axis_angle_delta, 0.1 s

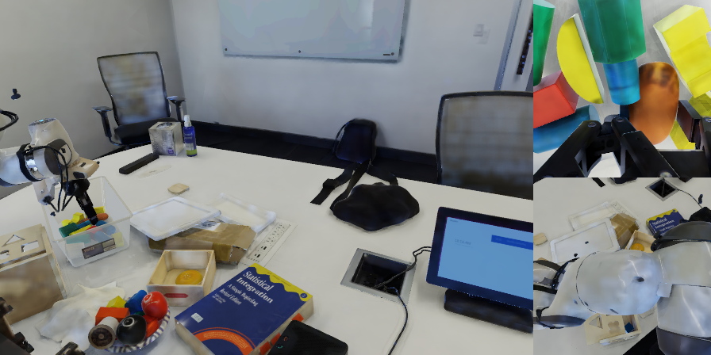R 640 436 22, 16 -4 -99, 46 89 4, 50. Camera 38 -536 631, 79 43 -44, 46 -89 -3

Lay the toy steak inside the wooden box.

position: 0.4 0.4 -0.5; rotation: 0.79 -0.26 0.55 0.5; gripper: 5.0
